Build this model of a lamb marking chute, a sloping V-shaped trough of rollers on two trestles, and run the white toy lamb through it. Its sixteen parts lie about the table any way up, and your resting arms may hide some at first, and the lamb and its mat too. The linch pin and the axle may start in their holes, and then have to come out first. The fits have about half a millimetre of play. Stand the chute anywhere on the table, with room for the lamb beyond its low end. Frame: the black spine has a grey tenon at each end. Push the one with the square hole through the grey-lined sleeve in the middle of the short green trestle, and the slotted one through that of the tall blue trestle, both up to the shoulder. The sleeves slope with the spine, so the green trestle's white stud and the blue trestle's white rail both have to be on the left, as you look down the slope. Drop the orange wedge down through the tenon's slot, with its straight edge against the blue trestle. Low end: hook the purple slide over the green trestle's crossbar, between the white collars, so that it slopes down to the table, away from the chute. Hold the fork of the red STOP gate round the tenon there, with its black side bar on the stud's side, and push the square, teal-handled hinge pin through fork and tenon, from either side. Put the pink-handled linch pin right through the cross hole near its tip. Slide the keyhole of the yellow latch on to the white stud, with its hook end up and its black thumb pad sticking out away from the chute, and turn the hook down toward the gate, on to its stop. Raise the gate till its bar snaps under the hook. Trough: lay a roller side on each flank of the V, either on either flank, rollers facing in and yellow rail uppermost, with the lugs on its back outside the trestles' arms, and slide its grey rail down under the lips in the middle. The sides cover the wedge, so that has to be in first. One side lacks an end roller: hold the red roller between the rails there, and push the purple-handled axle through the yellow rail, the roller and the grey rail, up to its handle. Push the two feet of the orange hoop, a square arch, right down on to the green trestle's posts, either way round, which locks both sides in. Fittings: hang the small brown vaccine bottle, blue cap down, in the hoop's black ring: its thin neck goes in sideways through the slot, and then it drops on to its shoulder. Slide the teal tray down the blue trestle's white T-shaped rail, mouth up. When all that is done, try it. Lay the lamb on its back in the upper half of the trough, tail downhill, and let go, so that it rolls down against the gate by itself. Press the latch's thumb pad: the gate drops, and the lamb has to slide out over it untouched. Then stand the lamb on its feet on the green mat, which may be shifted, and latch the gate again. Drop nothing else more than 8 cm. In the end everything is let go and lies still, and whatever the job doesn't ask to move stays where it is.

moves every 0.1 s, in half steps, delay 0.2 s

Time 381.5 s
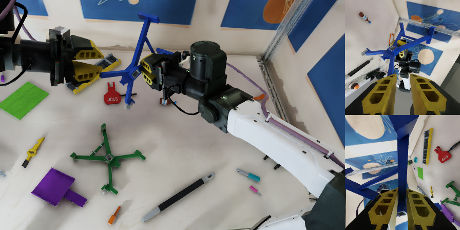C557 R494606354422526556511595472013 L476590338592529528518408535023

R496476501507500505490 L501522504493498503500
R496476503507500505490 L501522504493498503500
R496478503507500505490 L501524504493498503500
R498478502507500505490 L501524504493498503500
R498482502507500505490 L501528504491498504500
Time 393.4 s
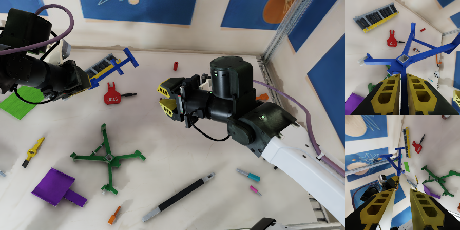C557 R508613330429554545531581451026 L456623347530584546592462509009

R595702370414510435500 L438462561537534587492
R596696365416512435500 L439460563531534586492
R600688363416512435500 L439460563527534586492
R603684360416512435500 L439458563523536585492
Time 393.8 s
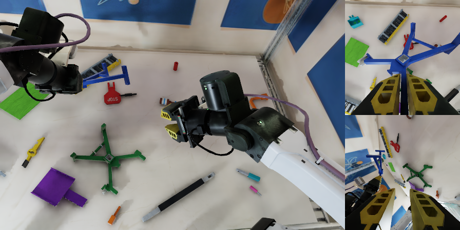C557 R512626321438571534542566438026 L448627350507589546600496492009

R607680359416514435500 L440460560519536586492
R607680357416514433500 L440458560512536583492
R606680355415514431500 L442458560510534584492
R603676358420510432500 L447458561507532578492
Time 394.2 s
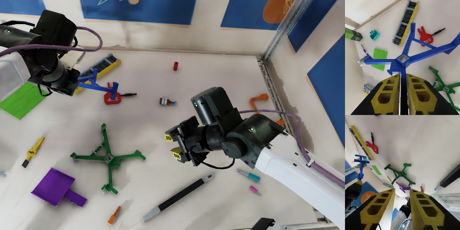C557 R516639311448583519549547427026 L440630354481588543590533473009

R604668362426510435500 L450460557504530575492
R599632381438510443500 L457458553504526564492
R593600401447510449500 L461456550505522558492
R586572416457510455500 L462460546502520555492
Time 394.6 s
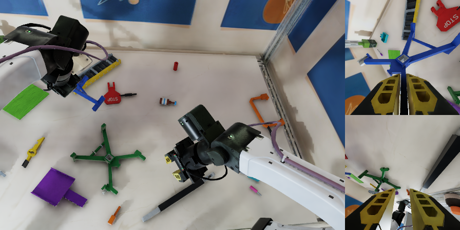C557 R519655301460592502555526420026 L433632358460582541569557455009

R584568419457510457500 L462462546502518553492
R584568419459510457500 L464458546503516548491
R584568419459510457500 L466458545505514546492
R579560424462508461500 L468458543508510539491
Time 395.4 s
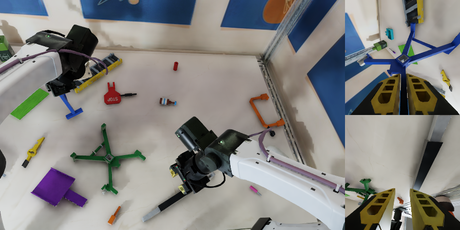C557 R524663296470595494553511416026 L426636362438570537535566434009

R534508465483500485500 L481468540511506526492
R527504470486500489500 L481466538513504524492
R520502478490500492500 L481468536513504524492
R515502485493500493500 L480472534512504522491
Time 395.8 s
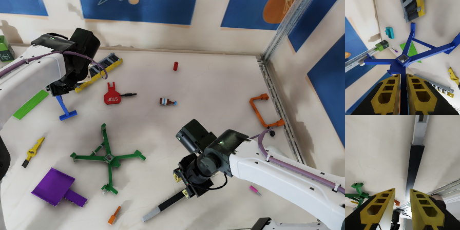C557 R527664293475596490553505416026 L424637363435567536528566430009

R508500490 L480474534512502522492
R503500495 L480480532512502522492
L478488533510500522492
L481496526510500519492
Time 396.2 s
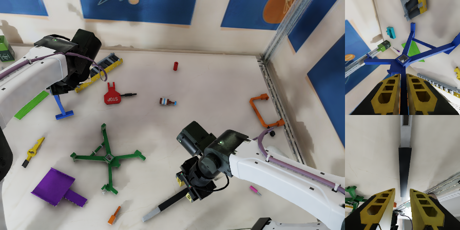C557 R529664291478597486553500416026 L424637365432563537522566428009

L481506520509498515492
L485504515508498511492
L487502515508498509492
L489500514505500507492
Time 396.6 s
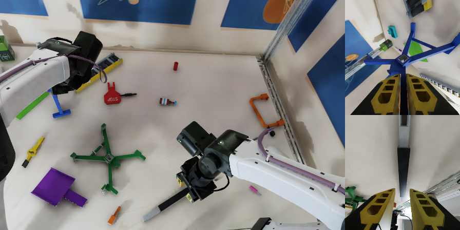C557 R529664291478597486553500416026 L423638366429560538519568429009

L489500514505500507492
L489500514505500507492
L488500512505500505492
L490500512505500505492
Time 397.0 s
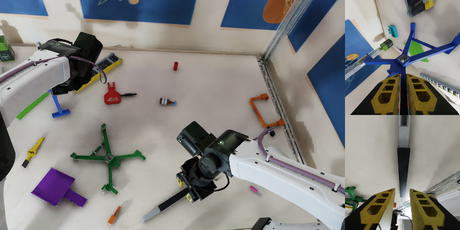C557 R529664291478597486553500415026 L422638367429559538518568429009

L491498508
L495498505
L496496503
L498496500
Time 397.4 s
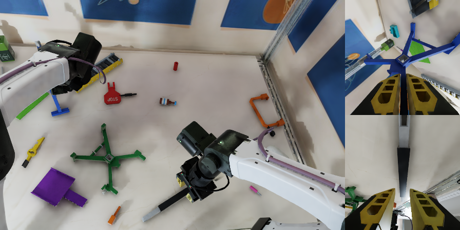C557 R529664291478597486553500415026 L421639368428557540517570430009

L498496500
hold
L498496498
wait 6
L502502500
L504508499
L506510501
L506508501
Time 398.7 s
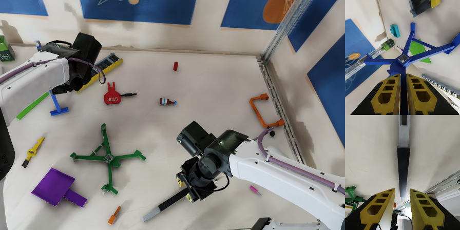C557 R529664291478597486553500415026 L421639368427556540516570430009

L506508501
L508508500
L506508501
L508508500
L506508501
L506508501
L506508501
L506508501
L504506499
L502506500
L502506500
L502506500
L502506500
L502506500
L502506500
L502506500
L502506500
L502506500
L502506500502500498516
L502506500502500498516
L502504500500500498513
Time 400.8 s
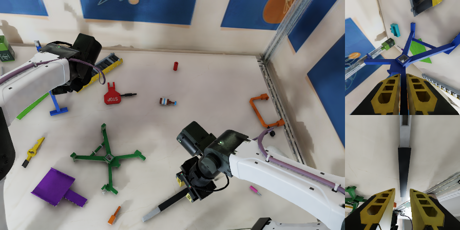C557 R529664291478596486553500415026 L421639368427555539516571431011

L505494503
L505494503
L503494504
L503494504
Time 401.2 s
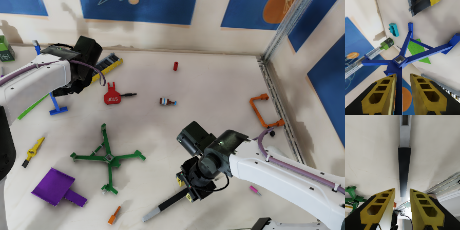C557 R529664291478596486553500415026 L421640368426555539517570431024

L503494504
L505494503
L503494504
L503494504
L500492500
L498492500
L496490499
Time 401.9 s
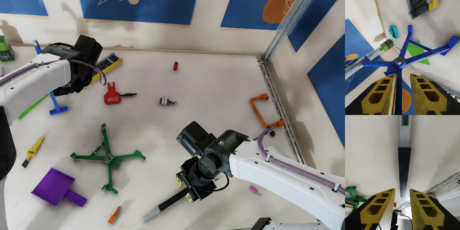C557 R529664291478597486553500415026 L421641368428557539518570431024

L498490500
L496490501
L498490500
L496492501
L496492501
R494516501500500502516 L498492500
R488528502503500504516 L498492498
R486538501503502504509 L498492498
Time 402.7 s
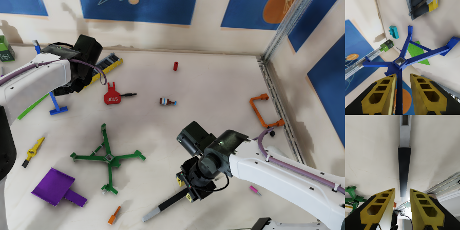C557 R529664291477596487553501415033 L422641368428557539518570431024

R491534498 L498494498
R494530499 L498494498
R496526499 L498496498
R499528494498500498500 L498496498
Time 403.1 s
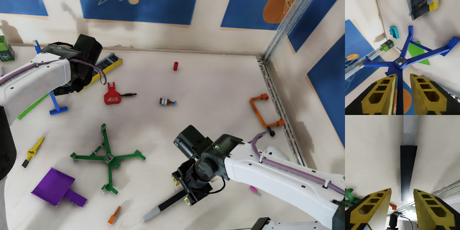C557 R527668292476596488553503416042 L421640369428557540518570431024

R502528491
R503526493
R504524491
R504522491497500496500
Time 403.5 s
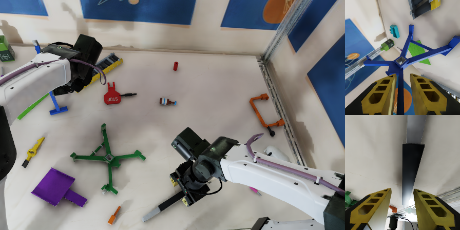C557 R526671291476596488554502416042 L421640368427556540517571431024

R506518491
R507516493
R507512493
R507512493
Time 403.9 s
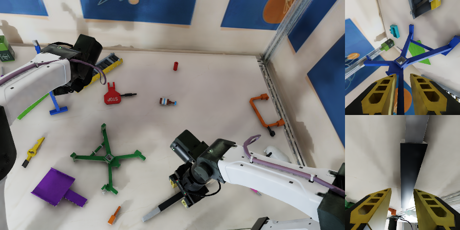C557 R526673291476596487554502416042 L421640368427556539517571431024

R509512492
R509510492
R507508493
R504504497
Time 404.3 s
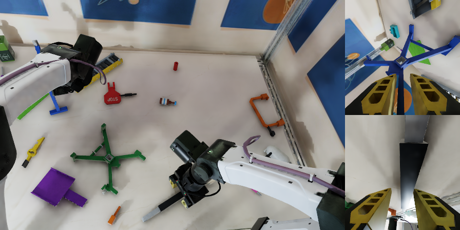C557 R526673290477596487554501416042 L421640368427556539517571431024

R502504498
R502504498
R502504498
R502504498
R502502498
hold
R502502498
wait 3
R502502498500500500466
R502502498500500500466
R502502502500500500483
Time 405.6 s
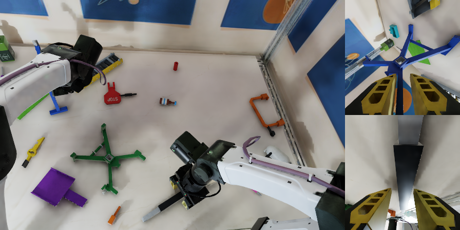C557 R527674289477596486554500416025 L421640368427556539517570431024

R502502502500500500491
R502502502500500500491
R502502502500500500491
hold
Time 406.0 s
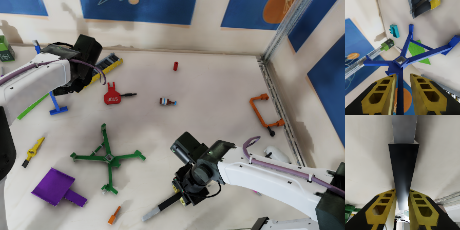C557 R527674290477596486554500416018 L421640368427556539517571431024

hold
hold
hold
R502502502
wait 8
R514482489495496495490 L510496478496496499500
R526462477491492487490 L520492453490492500500
R530424474491484487490 L550482441492484491500
R532384476493476487490 L574472439499480482500
R519360490501470496490 L586484459508472468500
R513356493506466501490 L581520474509466460500
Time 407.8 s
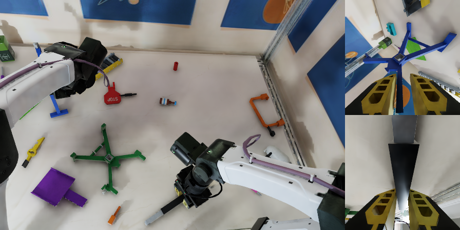C557 R529669287483597481556493418018 L427635363427558537521570432024

R521366484504456499490 L565554487504460456500
R528370478504446497490 L558572495502460457500
R527378483506426499490 L555574498504460456500
R524384487509412502490 L555570500506462456500
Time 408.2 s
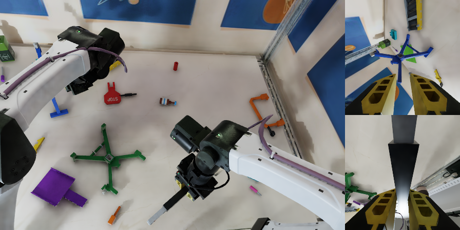C557 R528651289485597483569498428018 L438633363435568534544570444024

R524412487508404500490 L552568504507462454500
R522438490506402499490 L549568509507460454500
R524462489503400495490 L549570513509460453500
R523468492504402497490 L552572516509460453500
